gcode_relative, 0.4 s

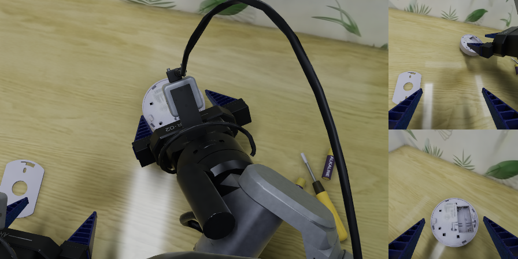R 445 71 69, 71 41 -57, 49 -87 0, 103. L 263 207 117, 78 -26 -57, -13 -96 24, 103. Camera 123 10 885, 33 4 -94, 11 -99 0

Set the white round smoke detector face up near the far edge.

T1 G91 G1 X11.9 Y6.3 Z-34.3 A-0.1 B0.0 C0.0 S103.3
